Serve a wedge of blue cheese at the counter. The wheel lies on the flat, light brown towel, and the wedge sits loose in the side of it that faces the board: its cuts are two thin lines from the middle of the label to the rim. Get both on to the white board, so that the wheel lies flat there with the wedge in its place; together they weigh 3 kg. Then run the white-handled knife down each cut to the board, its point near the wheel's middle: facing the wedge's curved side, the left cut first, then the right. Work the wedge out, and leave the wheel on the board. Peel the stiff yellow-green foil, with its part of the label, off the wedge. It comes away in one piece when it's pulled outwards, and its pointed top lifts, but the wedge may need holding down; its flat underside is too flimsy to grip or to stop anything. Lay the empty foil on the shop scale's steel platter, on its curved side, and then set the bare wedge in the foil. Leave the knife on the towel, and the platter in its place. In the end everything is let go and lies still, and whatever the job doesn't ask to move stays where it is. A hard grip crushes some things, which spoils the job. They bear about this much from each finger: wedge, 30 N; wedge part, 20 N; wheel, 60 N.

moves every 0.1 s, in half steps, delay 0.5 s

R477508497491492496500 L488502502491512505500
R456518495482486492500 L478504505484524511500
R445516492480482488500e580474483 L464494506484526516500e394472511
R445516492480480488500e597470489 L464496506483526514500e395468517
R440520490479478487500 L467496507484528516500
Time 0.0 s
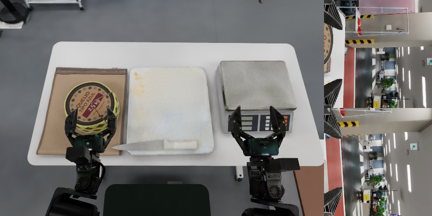C568 R569652321502488599600506499095e556653170 L441668327493501600600502507095e424656178

R442518491478482489500 L466496505484526516500
R445516492478482489500e556486514 L464496506484526516500
R446512494481480490500e558490525 L465496508483526514500
R444512494482480487500 L464496509483526514500
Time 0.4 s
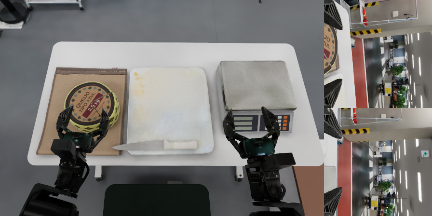C568 R562655320492501600600501508095e564651169 L437670328509513599599507490095e411653180

R444512494480482488500 L462494510484526516500
R444510494481482490500 L460498511484526516500
R445508496482482489500 L460500511483526514500
R445508496482480489500 L460500511483526514500
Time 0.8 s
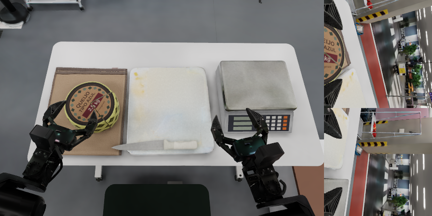C568 R550660318480518596598496521095e576647170 L432671328528528592594514468095e395646185

R443506497482480489500 L461500513483524514500
R446508498482482489500 L463500512481524515500
R444506499482482489500 L463500512481526515500
R444508499481482490500 L465500511483528514500
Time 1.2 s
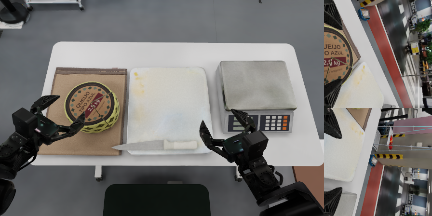C568 R539665316470536588593493535095e584649179 L426671329542543580583517447095e382638194

R446504502483482491500 L465502511483526514500
R446506502483482491500e485508612 L465502511483526514500
R445508501483482491500e497492618 L465502511483526514500
R455508505483484491500 L466502510483524514500
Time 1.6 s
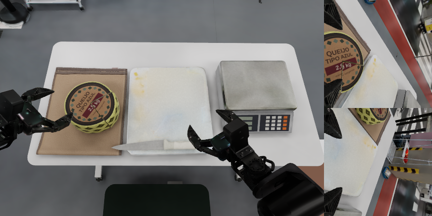C568 R528670314462552577587492548095e587653195 L420672330552558563569515429095e372627206

R467508507485486490500 L471500509486520512500
R478506510490490490500e522462580 L480494513490516508500
R489504509494494494500 L491494512497508502500
R490504506495496496500 L492494511498506501500
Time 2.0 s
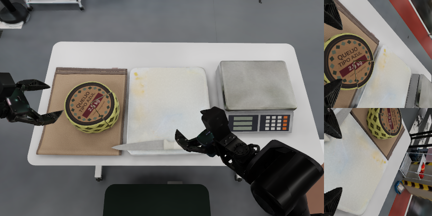C568 R517673312456565562579495561095e585655216 L414673331557570543552510415095e366615219

R484506500494496497500 L490500503495508503500
R481506499495494498500e504482532 L492498507495508503500
R487506501494494497500e512478530 L494498506496508505500
R490506499494494497500 L495498507497506504500
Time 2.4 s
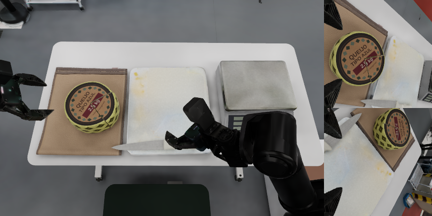C568 R509675311455573551573497568095e587650234 L409673331556578528539505408095e366612229

R488504502495496496500 L494498506497506502500
R487504501495496496500 L493500504495506503500
R488500500e515478519 L496498505
Re523478508 L502498503
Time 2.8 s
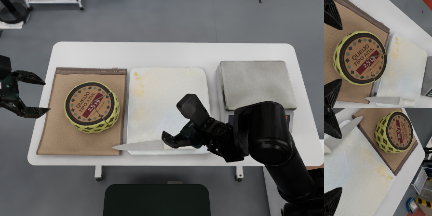C568 R506676311455576547571499571095e587647240 L407673332556580521533502406095e368614232

R505502502
hold
hold
hold
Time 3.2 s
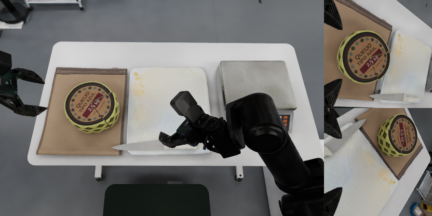C568 R504677311455579542568500573095e586645244 L405673332555582516529500404095e369616236

R461508517501502502483 L530510517491488505481
R422514532502502503483 L561518535483476510481
R394516532500500504468e442502548 L590514542483476510465
R398516534502500503475e448490550 L586510544483474510473
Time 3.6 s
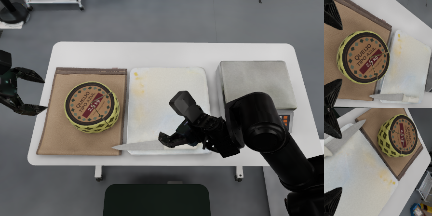C568 R504677311455579542568500573095e588643246 L405673332554582516529500404095e370616237

R402520534503500501467 L584510544481474511464
R398520532501500502477 L583512545481474511474
R397518532502500503468e435486543 L582512544481474511464
R398516534502502503477e439478543 L579514543479472512474
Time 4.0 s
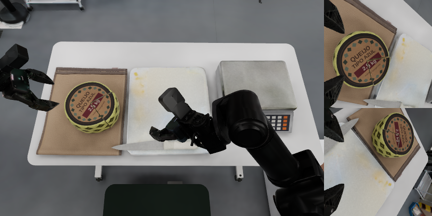C568 R494679315455578544569500572080e581645250 L412677336548586515541493409079e375619244

R403518536503500501469 L575518545481474511465
R401518532501500502479 L572522547483476510476
R432528522501500502478 L555530545490484506487
R457538510500500500487 L541536541497494502500
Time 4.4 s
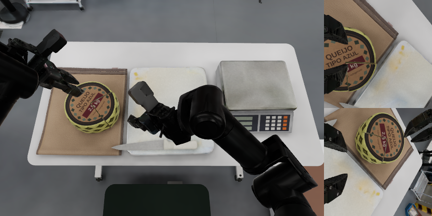C568 R474683323454576546571500571044e568644258 L428681345538592511560485421040e389623262

R481538506499500498495 L524534530
R482524501e497488511 L518524520
R490514503e505486513 L511512515
R497510504 L506506510498498501500
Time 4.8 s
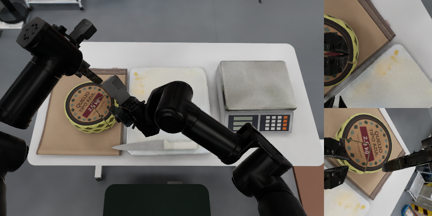C568 R455686331453574548571500570009e555640265 L443686353530595505573480435000e410620277

R498506501 L501502506
hold
hold
hold
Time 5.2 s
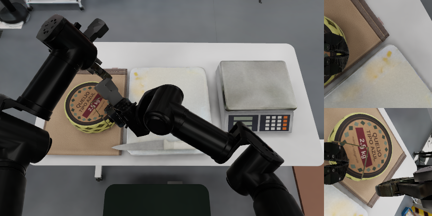C568 R450692332453574547571500570000e552639266 L448692359529596504575480436000e422618282

hold
hold
hold
hold
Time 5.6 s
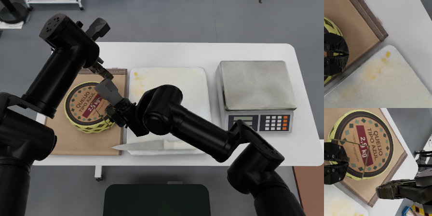C568 R450693332454575548571500570000e552639267 L449693360529596504575480437000e425617283

R501512502 L503524496500502500500
R503526501 L505550493500504500500
R507530496 L504566486
R511528491 L502566487
R516528491 L490540483
R518536488e521500497 L481518474
R518534488e519496501 L471504477
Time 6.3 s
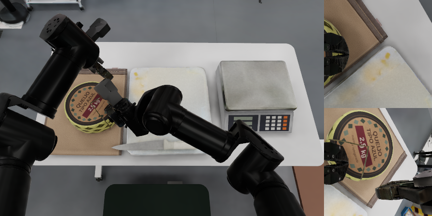C568 R450694333453574548571500570000e552639267 L448695361528596504575481436000e425618283

R518532488497500495500 L473504481
R518530488497502495500 L468508479
R518532488496502493500 L472510483
R518532488496500493500 L472512486
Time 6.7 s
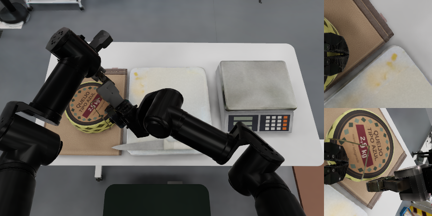C568 R449696333452573549571501570000e553640266 L447705358528596504574481435000e425622281

R518530488494500494500e510492506 L473510485
R518530488494500494500e511492508 L470510483
R519530489496500493500 L468512484
R519530489497500495500 L470512483
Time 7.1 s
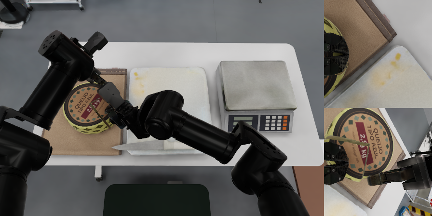C568 R449696333451572550572500570000e554639267 L444704356530595504573480434000e419625278

R519530489497500495500 L471512484
R519530489496500493500 L476512486
R519530489496500493500 L482512487
R519530489496500493500 L482512489
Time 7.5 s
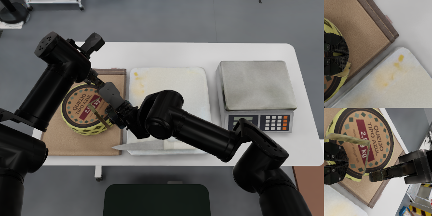C568 R449696332451572549572501570000e555637268 L442704355530595504573480434000e417625277

R519530489496500493500 L482510489
R519530489496500493500 L482510489
R519530489496500493500 L482510489
R519530489496500493500 L485512490
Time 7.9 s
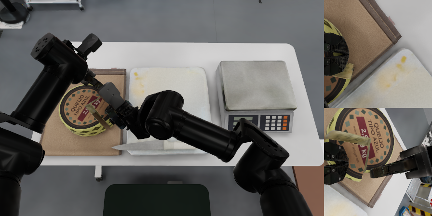C568 R449696332451572550572501570000e555637268 L440704354530595504572480434000e415625276

R517530490496500493500 L485512490
R519530489496500493500 L485510490
R519530489496500493500 L485510490
R519530489496500493500 L485512490
R519530489496500493500 L485510490
R519530489496500493500 L485510490
R514506492496500493500 L495490503
R510480494496500493500 L505470518
R543472487498498497514 L506434510499508503514
R569466484501494502509 L506408499504520503505
R604474481500494500516 L503440485509542509515
R611478473500494500510 L508478473510560510511
R614480471500494500517 L511508457508574514526
R615482468500494500512 L509514454509582516520
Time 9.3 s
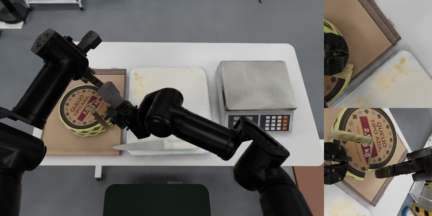C568 R452694331453574548571500570001e557636268 L440700355529596502573480435001e415623278

R614480471502494499518 L513516449511588515530
R614480471502494499513 L511516450511586515521
R614478471503494501518 L511516450509586516530
R616478470500494500513 L514516451509586516521
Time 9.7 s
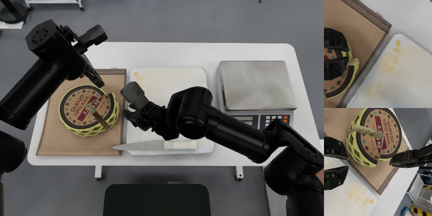C568 R471689327450574546568500573017e576633264 L442690352524597499548487413015e407619276

R616480470500494500518e583450419 L513512454510586513530
R616478474502494499513e576444414 L513510454510586513521
R616482470502494499518 L511512457511582515529
R616482470502494499513 L513512461510580513521
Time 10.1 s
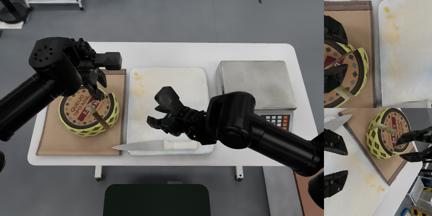C568 R493685320448573543564500577036e597626254 L444692343511599496488498401046e398618272

R618484469499496498518 L507516476506564510514
R616484470499496498513 L501516490505546509506
R616482470501494497518 L499514498505530504500
R619484468499494498513 L501510497502520503500
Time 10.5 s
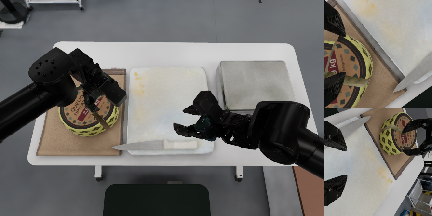C568 R516680314444572541559500580055e614615238 L446695335499600501431500427077e393617269

R604490474499498498518 L499504498501508502500
R589496478499500498513
R558498481499498498509 Le499490503
R544500489 Le500492504
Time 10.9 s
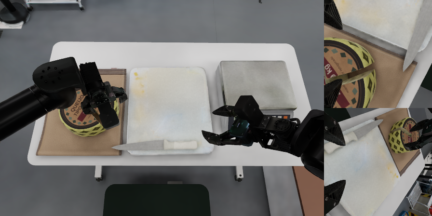C568 R538675308442572538555500584074e623598221 L448698330494600508407497462095e392615269

R526498493
R520500495
R510500497
R505502497
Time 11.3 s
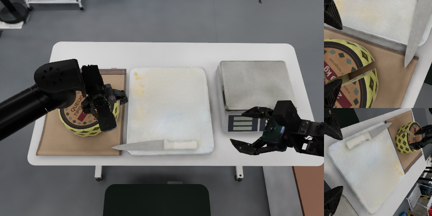C568 R556672304440571537552500585093e625584211 L448699330493599509405497468095e392615269

hold
hold
hold
hold
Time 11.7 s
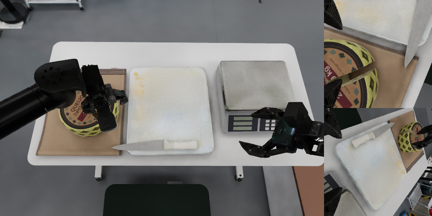C568 R561671303441572536552500586095e624581208 L448699330493599509405497468095e392614269

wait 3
L497520504500498500500
L495538507500494500500
L493532504
L496530500
L497530502
L496534497
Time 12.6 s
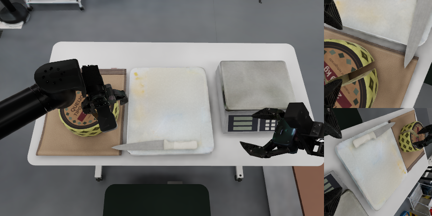C568 R562672302441572536552500585095e624581208 L448699331494599509405497468095e392614269

L496522497
L496518497
L496520497
L496522497
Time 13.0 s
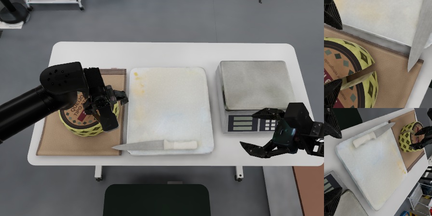C568 R562672302441572536552500585095e624581208 L447705332494599509406497465095e393616269

L495524496
L494526494
L493526492
L493520492
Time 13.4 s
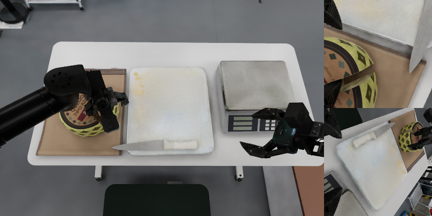C568 R562672302441572536552500585095e624581208 L447708332494599510406498465095e394617270

L494514490497500502494
L495512491497500502494
L495510491497500502494
L495510491498500501487
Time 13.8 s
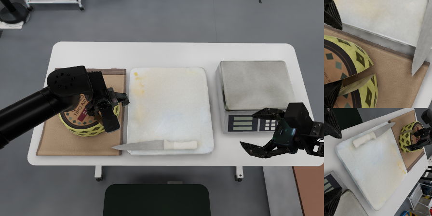C568 R562672302441572536552500585095e624581208 L447711333494599510406498465095e395618270

L495510491498500501494
L498510492498502501487
L498510492498502501487
L496508493498500501487
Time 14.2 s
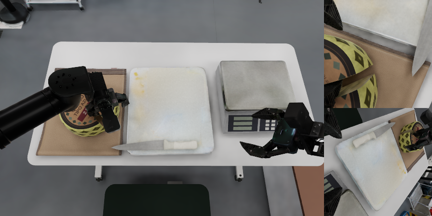C568 R562672302441572536552500585095e624581208 L447712333494599509406497465093e396618270

L497504495498500501487
L499502498500500500487
L499502498500500500487
L499502498500500500487
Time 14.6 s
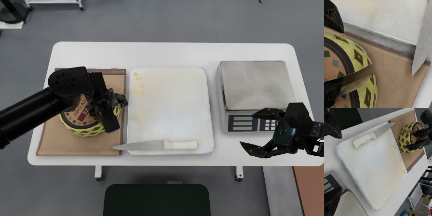C568 R562672302441572536552500585095e624581208 L447712333494599509406497465084e396618270

L497502499500500500487
L497502499500500500494
L497502499501500502494
L497502499501500502494
